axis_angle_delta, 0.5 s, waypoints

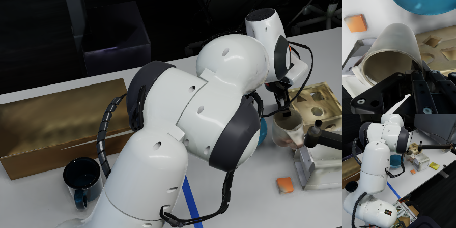R 387 -586 170, -21 -31 -93, 93 -36 -8, 7. Camera -249 -48 1129, 59 -18 -79, -29 -96 0

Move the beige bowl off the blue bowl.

position: 8.7 8.7 1.0; rotation: 0.94 0.30 0.16 2.2; gripper: 0.0
